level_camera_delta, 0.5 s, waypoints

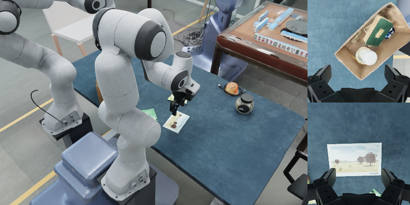R 128 888 873, 1 100 0, -56 0 -83, 74. L -228 682 1160, 0 100 0, -68 0 -74, 85. Camera 998, 0 69 72, 100 0 0

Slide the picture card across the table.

R501533509500498500494
